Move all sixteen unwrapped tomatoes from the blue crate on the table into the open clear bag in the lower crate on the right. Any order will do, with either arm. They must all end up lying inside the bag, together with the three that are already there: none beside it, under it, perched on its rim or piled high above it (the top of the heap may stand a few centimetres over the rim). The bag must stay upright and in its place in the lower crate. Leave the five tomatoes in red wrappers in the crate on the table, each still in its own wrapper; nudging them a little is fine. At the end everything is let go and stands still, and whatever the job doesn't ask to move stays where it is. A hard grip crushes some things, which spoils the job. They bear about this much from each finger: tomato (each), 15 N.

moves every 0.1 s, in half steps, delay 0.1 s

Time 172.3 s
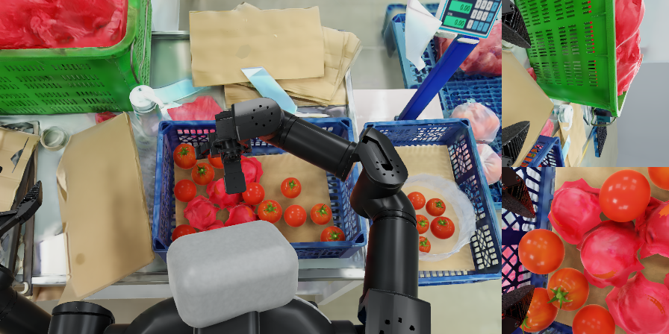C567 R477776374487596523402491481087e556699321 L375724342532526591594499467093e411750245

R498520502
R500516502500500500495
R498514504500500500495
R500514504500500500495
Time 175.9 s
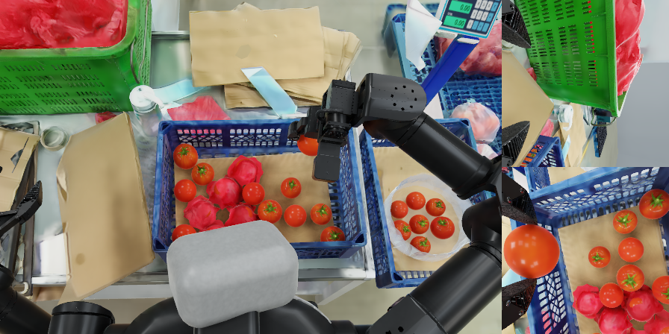C567 R537736364495598520401492515071e603681300 L375724342532526591594499467093e411750245

R569496489498512500500
R571502491500512500500e534484458
R569508489500512500500e532486458
R571508489498512498500
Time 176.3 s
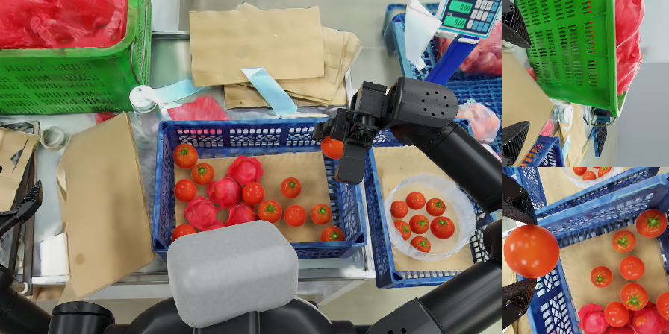C567 R552737362497598519403493524071e609679291 L375724342532526591594499467093e411750245

R569512489498512498500
R569518491500514500500
R569524491500514500500
R569526489498512498500
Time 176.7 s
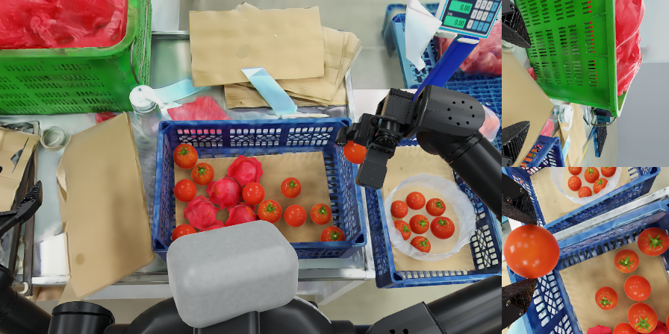C567 R565741360499598519405493532071e614679284 L375724342532526591594499467093e411750245

R567528491498512498500
R567530491498514500500
R565534491498514500500
R565536491500514498500
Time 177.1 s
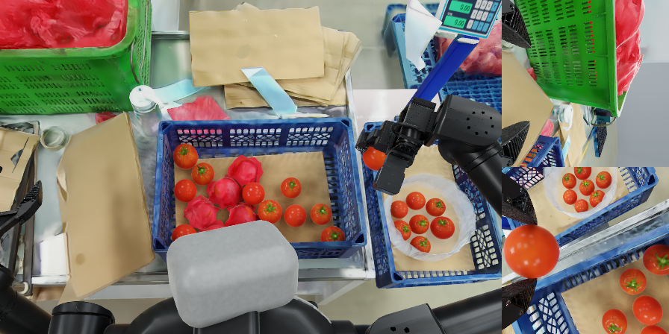C567 R578747358501598517409494540071e617679278 L375724342532526591594499467093e411750245

R561538491500514498500
R561538491498514498500
R561540491498512498500
R559542491500512500500
